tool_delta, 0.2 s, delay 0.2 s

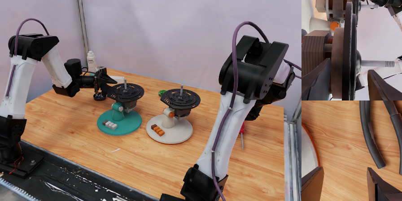R 318 487 710, -29 72 63, 75 58 -31, 40. L -150 459 869, 100 1 2, 1 -100 1, 35. Camera 585, 0 52 85, 100 -1 0

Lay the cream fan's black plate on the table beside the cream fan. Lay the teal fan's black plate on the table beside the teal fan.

R488466491542524517498 L500500500500500500501
